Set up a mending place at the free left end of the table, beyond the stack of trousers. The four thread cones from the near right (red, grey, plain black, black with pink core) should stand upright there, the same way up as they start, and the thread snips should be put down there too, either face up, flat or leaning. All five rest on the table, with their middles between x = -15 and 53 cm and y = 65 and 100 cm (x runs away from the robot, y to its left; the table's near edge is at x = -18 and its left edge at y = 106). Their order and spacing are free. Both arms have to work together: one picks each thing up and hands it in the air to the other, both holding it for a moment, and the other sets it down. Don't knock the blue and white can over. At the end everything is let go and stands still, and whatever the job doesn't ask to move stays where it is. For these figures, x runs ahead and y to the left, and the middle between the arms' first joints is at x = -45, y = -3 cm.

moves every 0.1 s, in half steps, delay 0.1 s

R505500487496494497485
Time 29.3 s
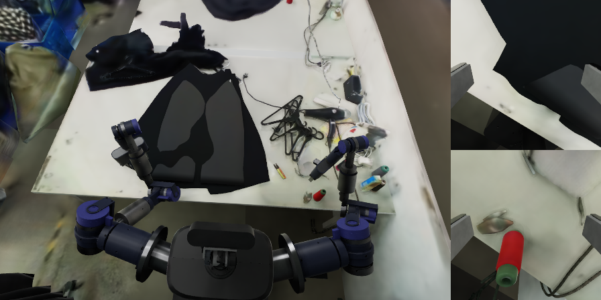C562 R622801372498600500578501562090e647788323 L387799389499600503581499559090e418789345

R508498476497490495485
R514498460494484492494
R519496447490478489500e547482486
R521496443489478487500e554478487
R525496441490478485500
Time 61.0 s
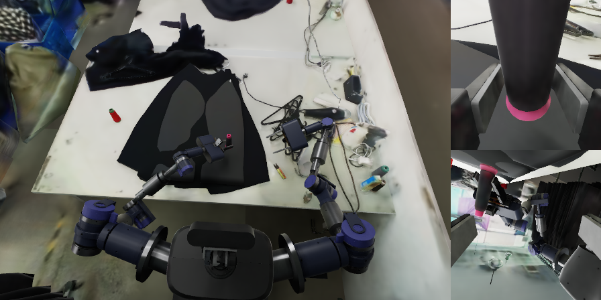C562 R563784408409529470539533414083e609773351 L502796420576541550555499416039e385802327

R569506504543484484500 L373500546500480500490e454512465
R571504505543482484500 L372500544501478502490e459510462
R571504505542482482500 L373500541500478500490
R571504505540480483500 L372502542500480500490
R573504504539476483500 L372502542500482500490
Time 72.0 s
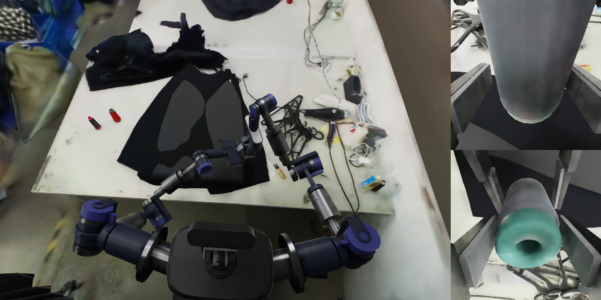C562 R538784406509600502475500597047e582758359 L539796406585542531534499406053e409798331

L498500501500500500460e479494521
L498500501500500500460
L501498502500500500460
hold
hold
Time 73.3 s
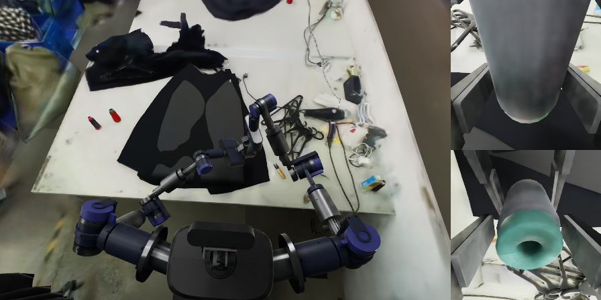C562 R538784406509600502475500597076e582758359 L539796406585542531534499406053e407798333

hold
R521498506e499510494 L478502506500496500490e475500508
R540498509e511512495 L460500513500494500490e464504504
R571500508500502500495 L431500527501490502490
R594502506500502500495 L412500534501484502490
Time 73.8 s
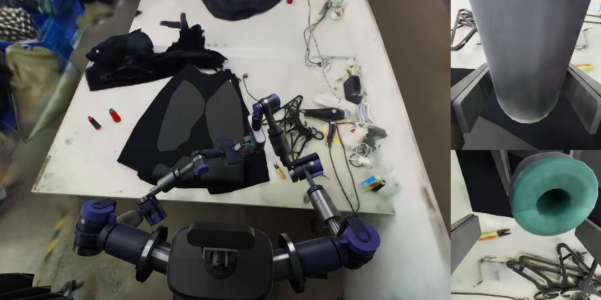C562 R546783407508600502475500597074e586761358 L531795409584542534538499408053e401798333

R611512491501506502500 L389500541500480500490
R618522474499510503500 L377500544500480500490
R624528462498510501500 L373502546499478503490
R574518478e557530484 L426502527499488503490e474510479
R574518478500506500500 L426500527500488500490
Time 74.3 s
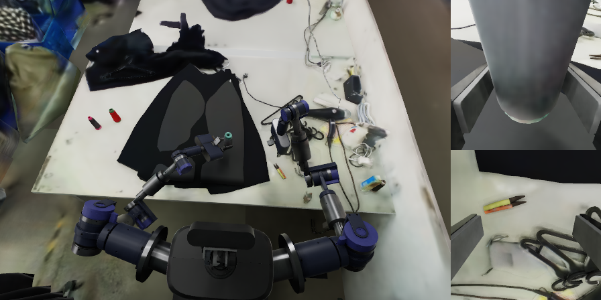C562 R573788401507600500481501598073e605770355 L503795420576543548554500416053e387802327

R552512484e549518487 L448498516499490498490e476506487
R577518476498508501500 L425502528500488500490
R554510483e553512485 L447502519501492502490e476502492
R575516475500506500500 L425500528499486503490
R606516466501508502500 L395498535498482501490
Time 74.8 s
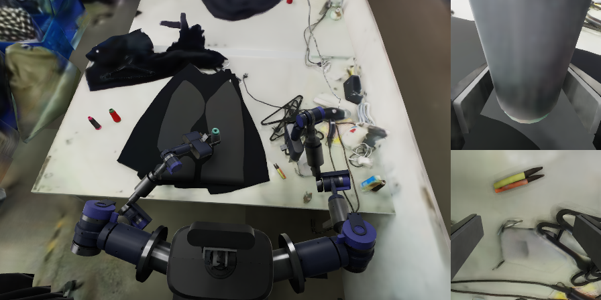C562 R588791396506600501485500599073e621775349 L487794425572543555561499421053e380803323

R630518461499512503500 L371500545500478500490
R576510479500506500500e575506471 L425502525500488500490e467500487
R576506479500506500500 L426502522500488500490
R610504469501508502500 L394500534500484500490
R632504465500512500500 L370502539499480503490
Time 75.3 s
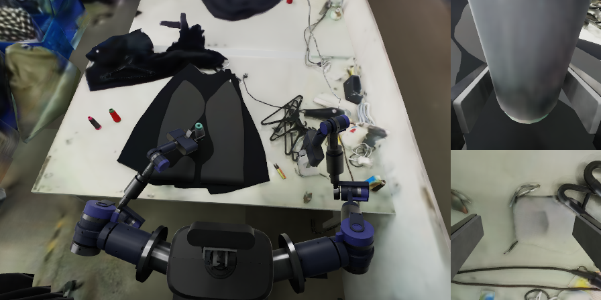C562 R615794388504600500492500600073e642777339 L460794435562543566573499432053e369803319

R630500466498512501500 L371502536499480503490
R631494468499512503500e609476436 L370504534500482500490
R632490469501510502500e609468432 L369506532500482500490
R634486469500510500500 L367508529498482501490
R632484469498512501500 L369506528498482501490
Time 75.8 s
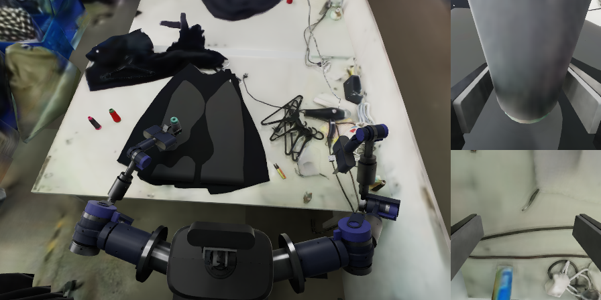C562 R649792380502600499501500600073e667773323 L426795444550544575584499445053e355800313

R630482470498512501500 L368508526501484502490
R630482470501512502500 L366508522501484502490
R631484472501510502500e575446426 L366510518500484500490
R633488471500510500500e569442427 L368512517500486500490
R632500469500510500500 L367514514500486500490
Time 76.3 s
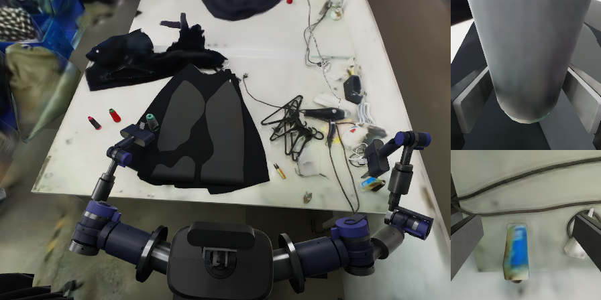C562 R683788373500600499510501599073e685763306 L391797450538544581591500458053e342796307

R629512469498508501500 L366514512500486500490
R615522471 L367514509498488501490
R600528476500504500500 L367514509498488501490
R574528482 L367514509500488500490
R551524486 L367514509500488500490
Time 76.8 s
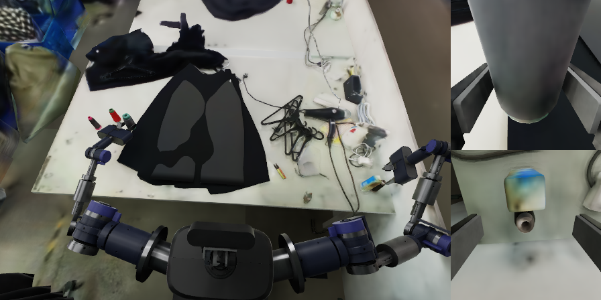C562 R710794367499600499514501599073e693755293 L356801453529544585595500468053e330789301

R525514492 L374522510500488500490
R507504497 L382530513500490500490
L407542514500492500490
L429550514
L454558516
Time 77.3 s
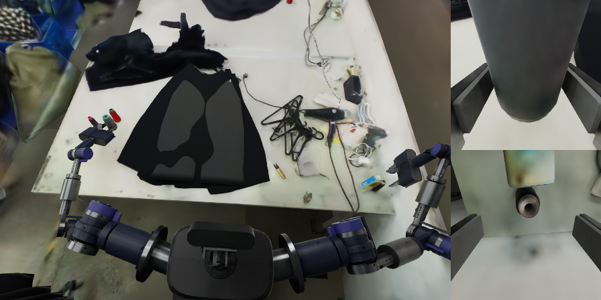C562 R713796366499600499515501599073e694754291 L329811456522544587597501475053e324784301

L468562516
L482548513
L490536507
L497530504
L498528501
